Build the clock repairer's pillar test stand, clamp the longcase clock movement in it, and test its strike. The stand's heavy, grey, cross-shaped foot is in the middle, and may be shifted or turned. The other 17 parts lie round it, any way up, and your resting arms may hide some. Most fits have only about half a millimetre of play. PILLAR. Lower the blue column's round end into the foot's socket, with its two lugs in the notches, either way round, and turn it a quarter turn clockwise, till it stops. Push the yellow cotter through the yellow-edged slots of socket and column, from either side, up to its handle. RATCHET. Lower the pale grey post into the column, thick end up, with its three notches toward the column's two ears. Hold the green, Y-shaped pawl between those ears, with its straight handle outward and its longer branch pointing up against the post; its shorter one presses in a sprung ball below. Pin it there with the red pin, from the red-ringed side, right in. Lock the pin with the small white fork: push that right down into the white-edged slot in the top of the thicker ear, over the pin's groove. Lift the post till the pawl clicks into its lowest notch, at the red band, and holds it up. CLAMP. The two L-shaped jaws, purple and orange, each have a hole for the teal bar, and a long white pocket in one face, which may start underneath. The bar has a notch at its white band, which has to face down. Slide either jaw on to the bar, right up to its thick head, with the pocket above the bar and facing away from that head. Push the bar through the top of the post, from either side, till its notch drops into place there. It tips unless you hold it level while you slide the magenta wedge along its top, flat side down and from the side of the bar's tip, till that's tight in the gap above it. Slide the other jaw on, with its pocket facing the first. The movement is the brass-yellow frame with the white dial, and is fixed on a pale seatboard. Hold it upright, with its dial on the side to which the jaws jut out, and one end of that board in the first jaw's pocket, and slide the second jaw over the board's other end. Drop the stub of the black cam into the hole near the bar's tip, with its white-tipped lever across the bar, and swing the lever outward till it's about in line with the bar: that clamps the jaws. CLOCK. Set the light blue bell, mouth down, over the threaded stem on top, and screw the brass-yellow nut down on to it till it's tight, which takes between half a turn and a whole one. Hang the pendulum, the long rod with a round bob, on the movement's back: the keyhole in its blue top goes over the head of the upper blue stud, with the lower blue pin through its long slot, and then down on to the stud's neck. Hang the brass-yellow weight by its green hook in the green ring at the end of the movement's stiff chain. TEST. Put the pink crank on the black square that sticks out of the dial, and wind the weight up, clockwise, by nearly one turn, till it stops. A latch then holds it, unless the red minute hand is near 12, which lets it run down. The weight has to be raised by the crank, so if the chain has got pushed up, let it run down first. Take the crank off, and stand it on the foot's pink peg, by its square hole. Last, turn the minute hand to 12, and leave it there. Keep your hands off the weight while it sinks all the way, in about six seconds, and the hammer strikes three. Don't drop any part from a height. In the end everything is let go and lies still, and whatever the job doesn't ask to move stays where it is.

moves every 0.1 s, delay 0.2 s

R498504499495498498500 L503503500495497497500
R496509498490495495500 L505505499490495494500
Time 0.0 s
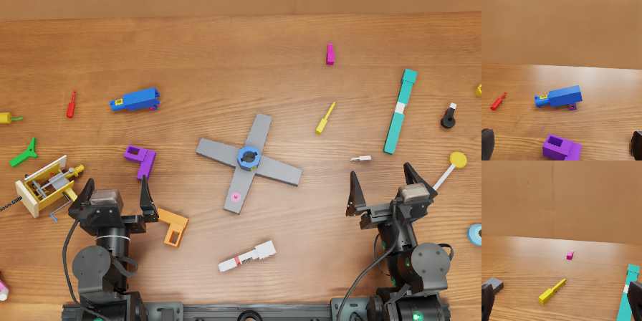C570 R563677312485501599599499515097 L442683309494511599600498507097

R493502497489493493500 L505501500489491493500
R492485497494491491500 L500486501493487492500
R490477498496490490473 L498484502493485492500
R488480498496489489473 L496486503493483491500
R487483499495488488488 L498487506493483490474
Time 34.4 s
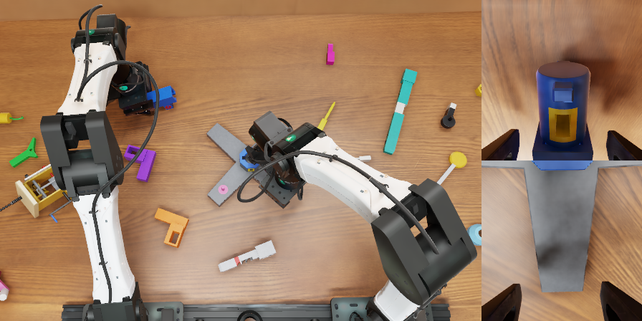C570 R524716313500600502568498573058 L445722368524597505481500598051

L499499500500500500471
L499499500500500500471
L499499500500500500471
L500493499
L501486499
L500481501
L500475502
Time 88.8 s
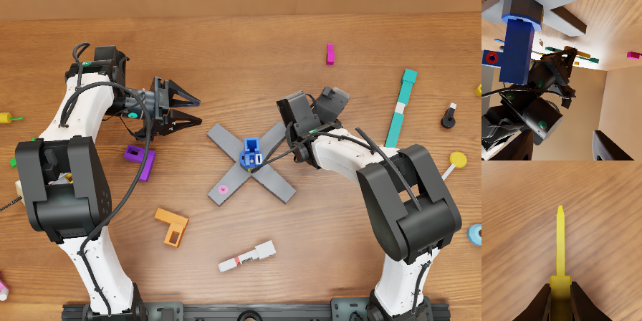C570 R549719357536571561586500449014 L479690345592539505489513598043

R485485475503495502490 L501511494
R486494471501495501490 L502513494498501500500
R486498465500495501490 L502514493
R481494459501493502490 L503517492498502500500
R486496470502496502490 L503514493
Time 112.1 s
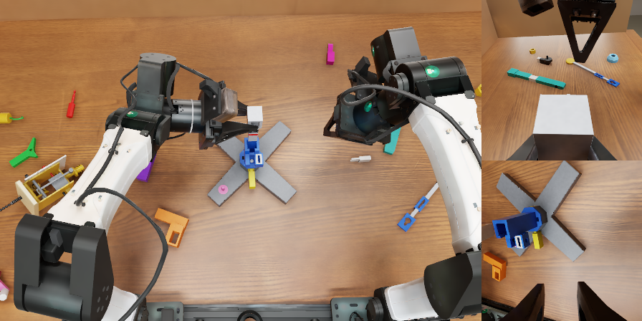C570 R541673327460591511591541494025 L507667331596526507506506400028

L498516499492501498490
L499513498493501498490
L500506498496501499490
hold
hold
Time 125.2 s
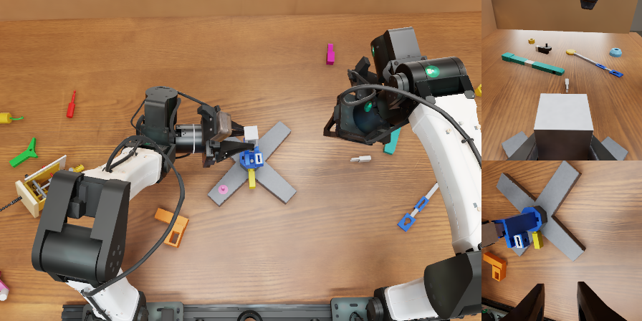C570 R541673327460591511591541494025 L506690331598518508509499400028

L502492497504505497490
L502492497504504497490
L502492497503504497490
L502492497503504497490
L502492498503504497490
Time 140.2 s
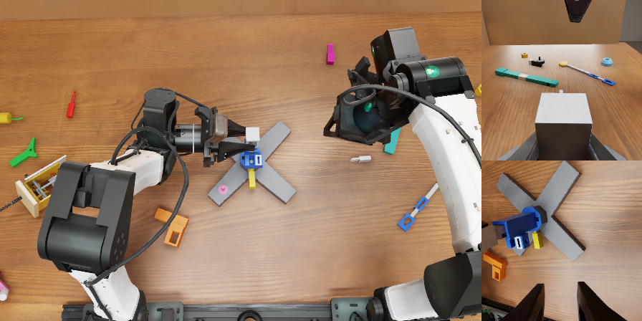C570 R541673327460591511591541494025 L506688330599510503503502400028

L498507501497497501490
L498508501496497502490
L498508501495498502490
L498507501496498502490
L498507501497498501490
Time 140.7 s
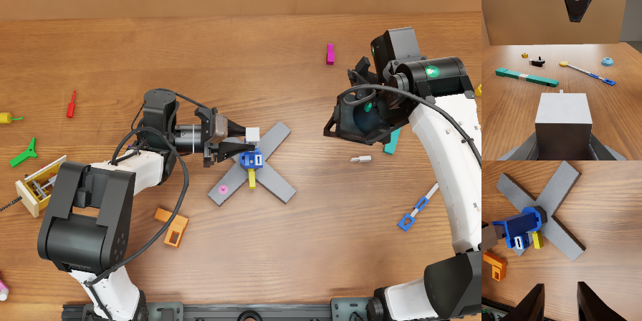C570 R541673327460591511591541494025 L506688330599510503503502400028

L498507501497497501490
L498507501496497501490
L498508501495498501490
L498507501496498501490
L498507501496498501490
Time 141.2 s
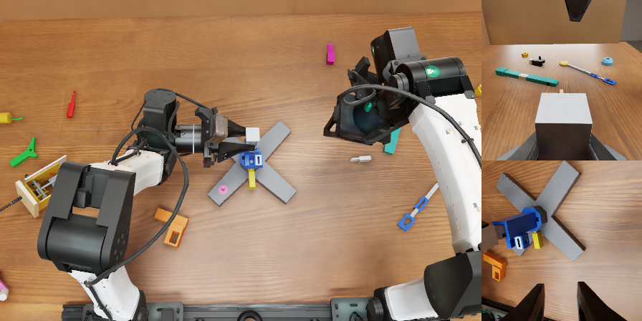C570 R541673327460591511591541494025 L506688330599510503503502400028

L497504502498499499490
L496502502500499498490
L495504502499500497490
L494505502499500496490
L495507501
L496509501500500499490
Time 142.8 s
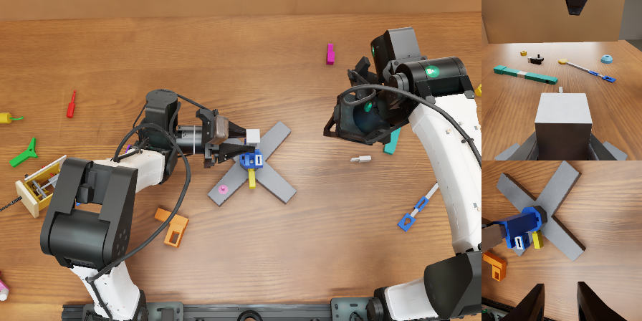C570 R541673327460591511591541494025 L507690330599511502502502400028

L498507506497498500490
L497507506496498499490
L496508506495498498490
L496507506495497498490
L497508505496497500490
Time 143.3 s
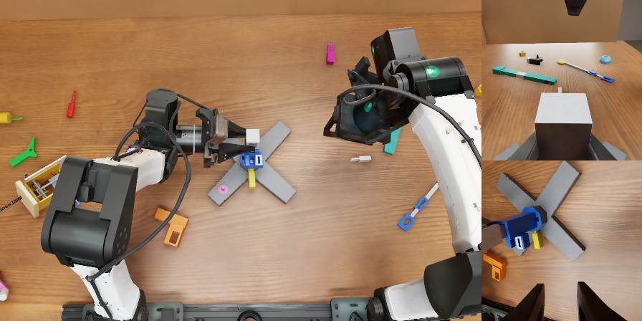C570 R541673327460591511591541494025 L506690330600510502501502400028

L498508504497497501490
L499508503498498502490
L500507502500498502490
L500507502
L500505502
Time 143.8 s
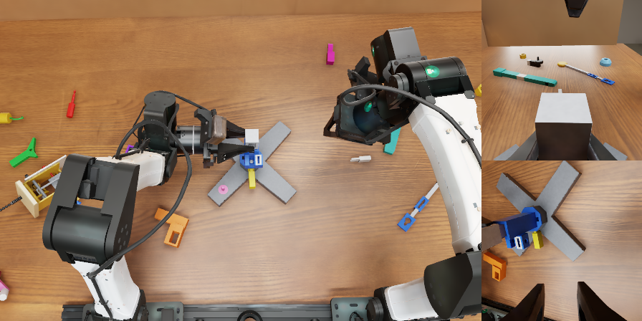C570 R541673327460591511591541494025 L506691330600508502502502400028

L500505502
L499505502
L499505502
L500505502
L500505502
L499504502
L499504502
L499503502
L499503502
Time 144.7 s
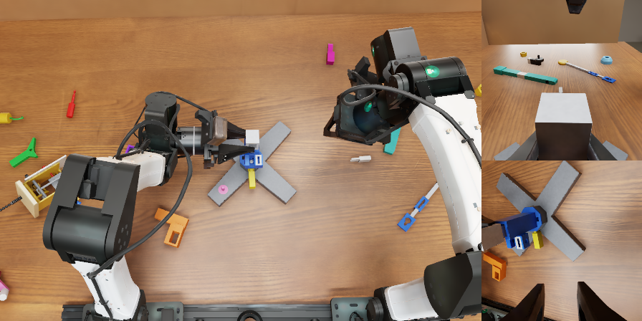C570 R541673327460591511591541494025 L506691330600509502502502400028

L499503502
L499503502
L499502502
L499502502
L499502502
L499502502
L499502502
L499502502
L499502502
L499501502
L499501502
L499501502
L499502501
L499502500
L499502500499500500514
L499502500499500500512
L499501500499500500510
L499500505
L499500505
L499500505
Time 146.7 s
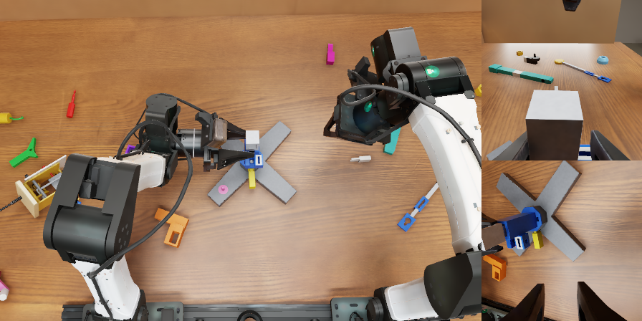C570 R541673327460591511591541494025 L506692329600509501501500400039

L492499505
L484498506
L476496505503498500500
L470495503505498500500
L470495513501494501509
L474493527501491503509
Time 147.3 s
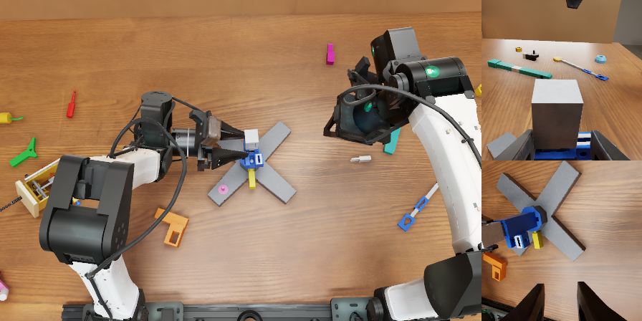C570 R541673327460591511591541494025 L502693329600510500501493400039

L475489540498488504500
L474491545494486505500
L472494545489485506500
L470495544486484506500
L468495544486483505500
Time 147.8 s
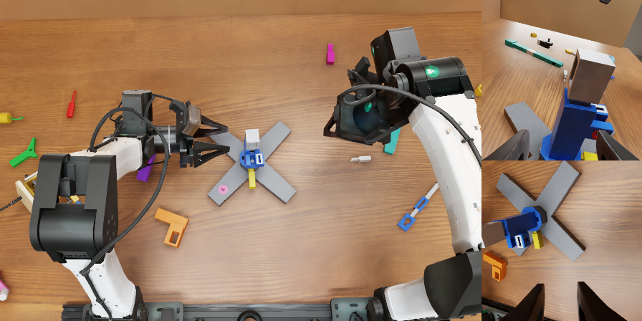C570 R541673327460591511591541494025 L492696335599513509512476404048

L466495543486483505500
L465496541484482504500
L464495540485482505500
L463495538484482504500
L461495538484482504500
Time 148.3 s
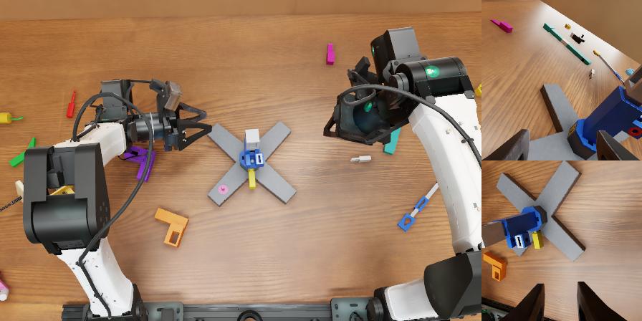C570 R541673327460591511591541494025 L482699345596521520528454416048

L460496536484482503500
L459495535484482503500
L458495533485482503500
L456494532485482503500
L455495530485481503500
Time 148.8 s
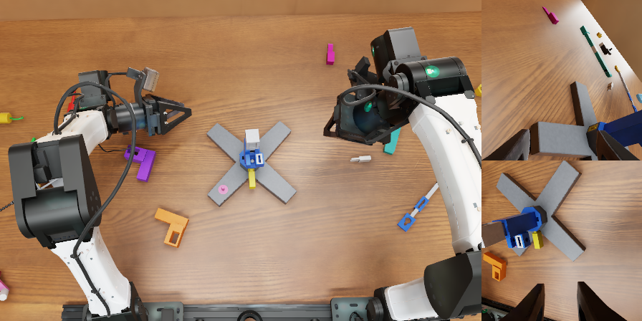C570 R541673327460591511591541494025 L469702355590531532544431443048

L454495528485481503500
L454495526485481502500
L453495525485481502500
L452495523485481502500
L452495521486481502500
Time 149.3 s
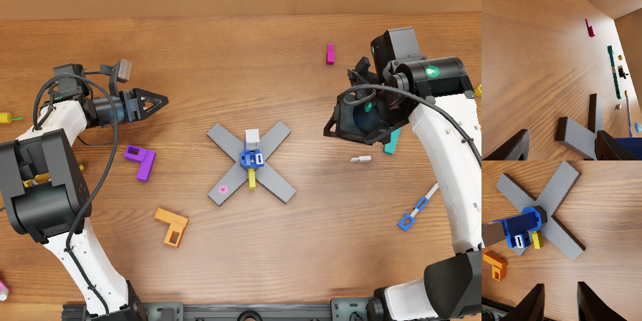C570 R541673327460591511591541494025 L455705361583540540552418475048

L451494520486480502500
L450494518486480501500
L450494516485480501500
L449495514485480501500
L449495512486480501500
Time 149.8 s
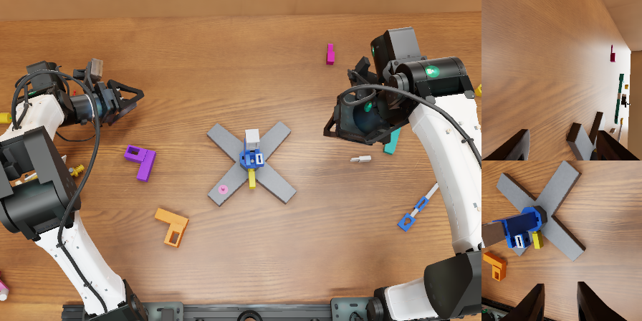C570 R541673327460591511591541494025 L440708364575549545550414509048

L449495511486480501500
L449495509485480501500
L449494507485479501500
L448494505486479502500
L448494503486479501500
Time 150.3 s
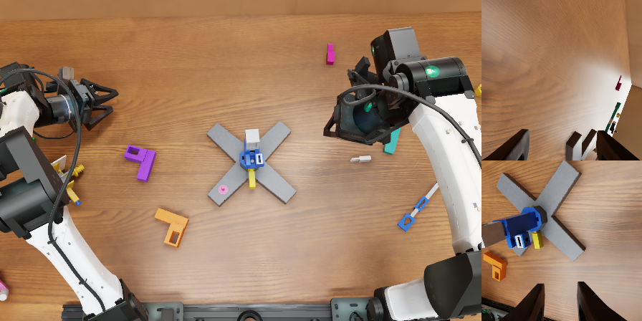C570 R541673327460591511591541494025 L425711363568557546540418542048

L448495501486479501500
L448495499486479501500
L449495497485479501500
L449494496486479501500
L449494494486478501500
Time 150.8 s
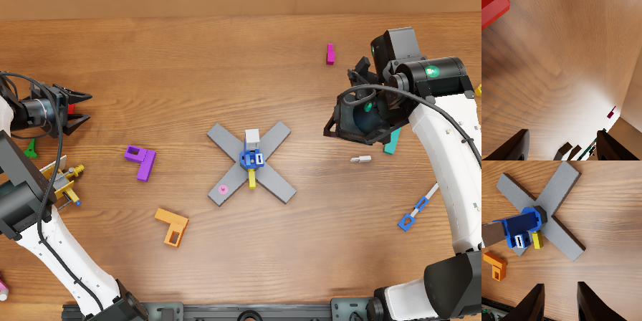C570 R541673327460591511591541494025 L410712360560565547522430568048

L449495492485478501500
L450495490485478501500
L450495489485478502500
L451495487485478501500
L451494485485478501500
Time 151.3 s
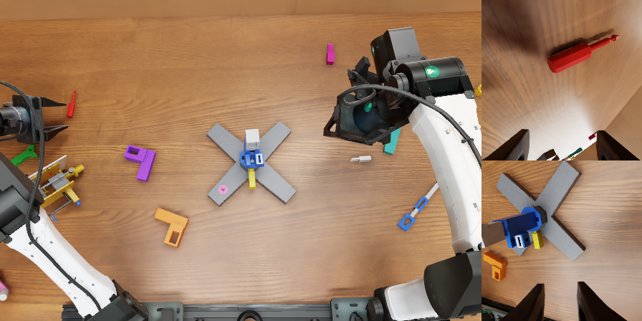C570 R541673327460591511591541494025 L397714354554571544499448585048

L452494483485478501500
L453495481485478502500
L454494480485478502500
L455494478485478502500
L456494476485478502500
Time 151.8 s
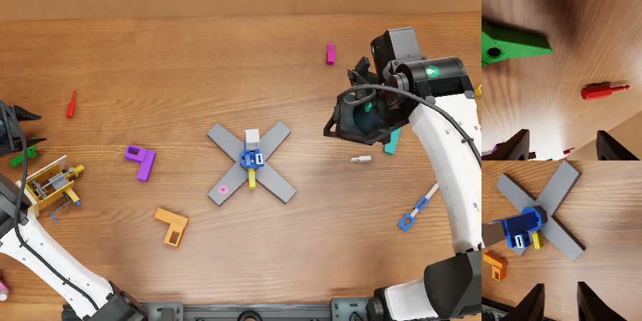C570 R541673327460591511591541494025 L385715346550577540473470592048

L458494476485478502500
L465494483489483503500
L468494485491485504500
L472494486492487504500
L472493486492488504500
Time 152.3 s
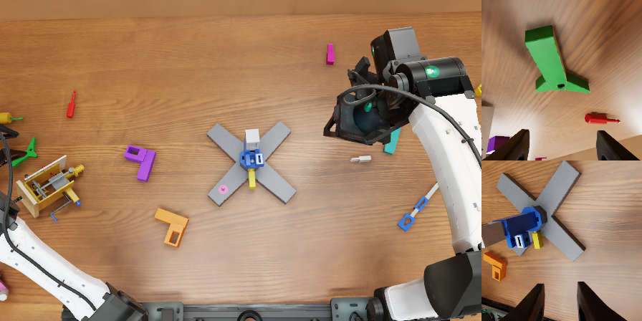C570 R541673327460591511591541494025 L375715337546581535451490587048

L472493487493489505500
L475494490495491506500
L479496493496493506500
L482499495496494506500
L483501496497494506500
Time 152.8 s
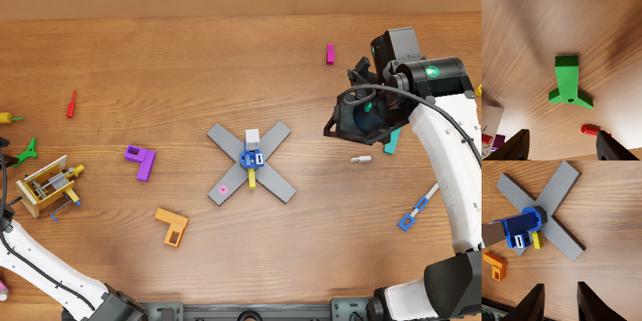C570 R541673327460591511591541494025 L371715332545583533442499581048

L483503496497494506500
L485504495497494505500
L485501495497495505500
L485498496498496505500
L485497496498497506500
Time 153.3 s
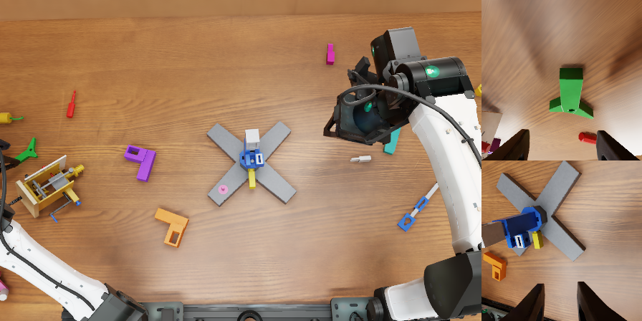C570 R541673327460591511591541494025 L371718332544584532439502579048

L484497497499497506500
L484497497499497506500
L485497497499498506500
L486497497499498505500
L489496499500499505500
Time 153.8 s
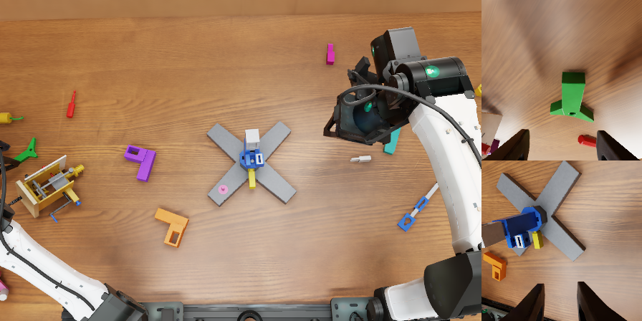C570 R541673327460591511591541494025 L371718331543585531438503578048

L493496501501499503500
L497496501
L499496501
L499496501
L499497501
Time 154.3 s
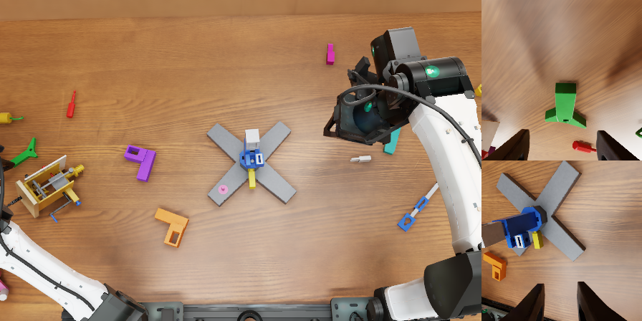C570 R541673327460591511591541494025 L368718330540586531436502577048

L499497501
L500498501
hold
hold
hold
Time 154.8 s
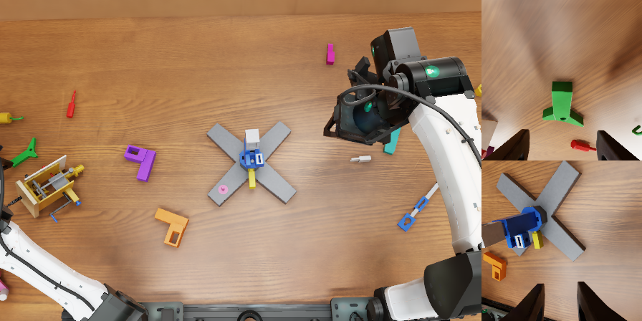C570 R541673327460591511591541494025 L367717331539586532436501577048

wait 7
L506506504500501500500
L509511507
L511510506
L511507507
L511505509499501501500
L510503509
L510502508
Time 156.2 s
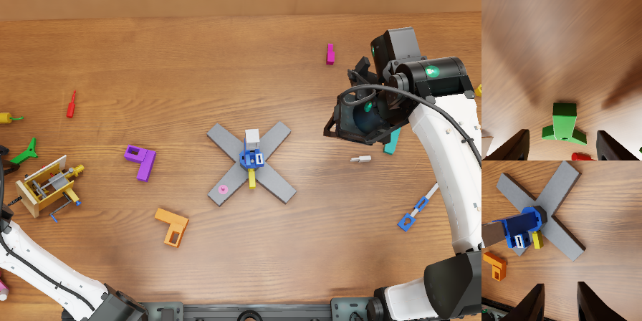C570 R541673327460591511591541494025 L368723331539586532436501576048

L507499506
L506498505
L506498506
L507500507
L507498507
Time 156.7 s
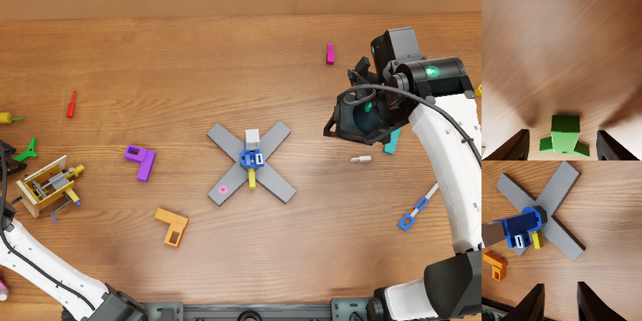C570 R541673327460591511591541494025 L370726332540586531435502576048

L506498505
L506498504
L506498503
L506498503
L506498503
L504498503
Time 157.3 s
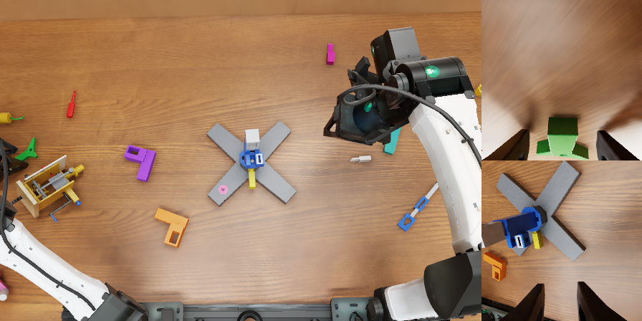C570 R541673327460591511591541494025 L371727333539586532435501576048

L502498502
L499498500
L498498499
L498498499
L498498499
